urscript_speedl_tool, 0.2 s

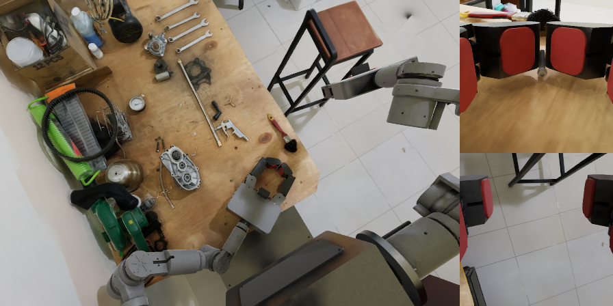R 397 829 389, 14 92 37, 94 -24 26, 106. L 211 1029 157, 53 27 81, 83 5 -56, 2. Camera 1056, 1 98 18, 100 -1 0

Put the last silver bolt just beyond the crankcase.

speedl(in_tool([0.000, 0.000, 0.000, 0.00, 0.00, 0.00]), a=5) # right
rq_move(0) # right
speedl(in_tool([0.130, -0.005, -0.038, 0.00, -0.01, -0.01]), a=5) # left
rq_move(255) # left
